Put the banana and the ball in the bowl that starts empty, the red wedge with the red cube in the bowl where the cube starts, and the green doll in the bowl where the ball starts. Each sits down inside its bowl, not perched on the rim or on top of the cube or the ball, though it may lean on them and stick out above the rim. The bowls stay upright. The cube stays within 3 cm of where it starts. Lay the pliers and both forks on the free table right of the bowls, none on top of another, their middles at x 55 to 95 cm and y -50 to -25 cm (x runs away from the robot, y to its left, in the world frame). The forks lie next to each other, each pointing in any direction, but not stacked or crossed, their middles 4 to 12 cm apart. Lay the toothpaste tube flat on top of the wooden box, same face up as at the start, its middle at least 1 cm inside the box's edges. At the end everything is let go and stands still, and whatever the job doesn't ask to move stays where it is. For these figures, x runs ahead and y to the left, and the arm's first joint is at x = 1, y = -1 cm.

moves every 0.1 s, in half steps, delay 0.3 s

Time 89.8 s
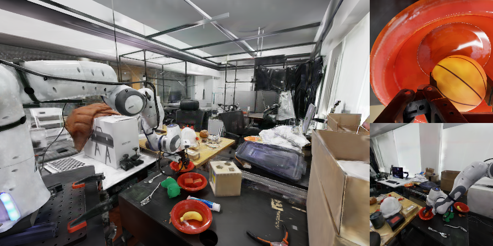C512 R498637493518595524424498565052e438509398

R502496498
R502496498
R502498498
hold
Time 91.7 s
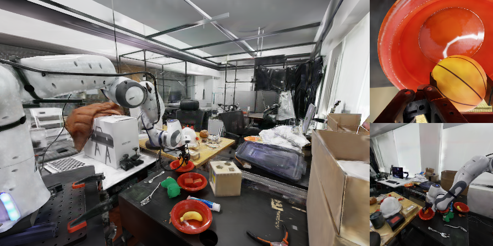C512 R500626494519595525423498564052e439499398

R478446384491490507490
R474466417493492505490
R475472424495490505490
R477472426495490505490
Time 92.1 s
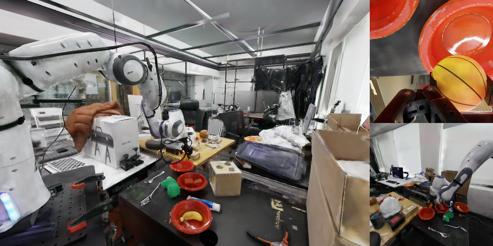C512 R503612481518596521423500564052e442480392

R480472420497488504490
R487474439498490504490
R490474435497490504490
R490476431497490504490
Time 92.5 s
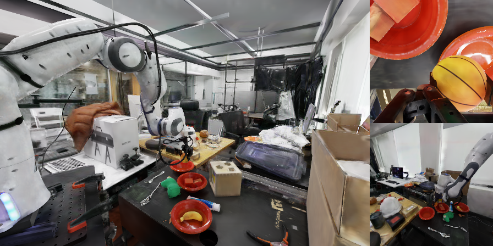C512 R502609467515597518422501562052e443471386

R491478423496490502490
R491480441496490502490
R493482438496490502490
R492482436496490502490
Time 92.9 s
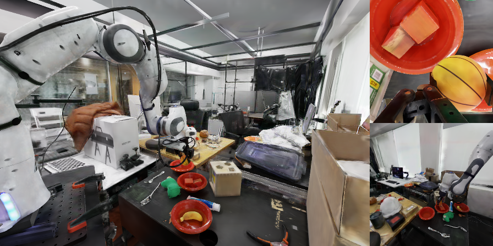C512 R502607455513598516420501560052e445464380

R495484428496488502490
R495486444498490502490
R497486442498490502490
R499488438498490502490
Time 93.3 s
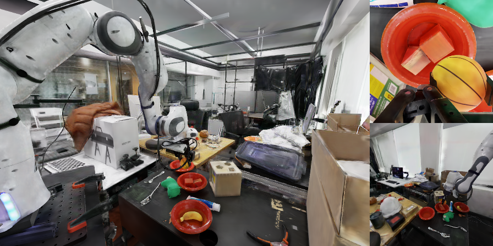C512 R502606443511599513419502558052e445460374

R500490430498488502490
R500490448498490502490
R501492443498490502490
R503494441498490502490
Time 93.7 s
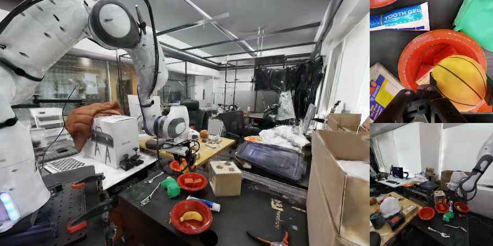C512 R502606431509599510417502556052e446457368

R504496433498488502490
R504496449498490502490
R506498447498490502490
R505502443498488502490
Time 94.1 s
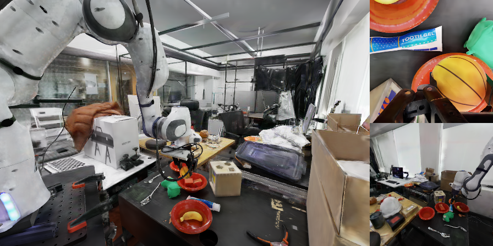C512 R502607419507599508416502554052e447455363

R506506435498488502490
R506502451498490500490
R510506446498490500490
R511512444498490500490
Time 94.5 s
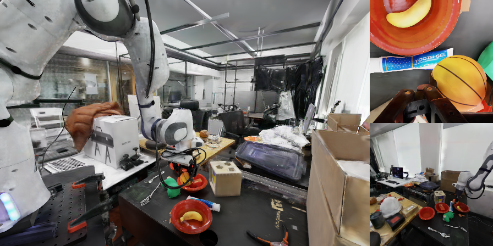C512 R502608407505600506414501552052e448454357

R514518434498490500490
R514514448498490500490
R516524448498490500490
R517530454498490500490
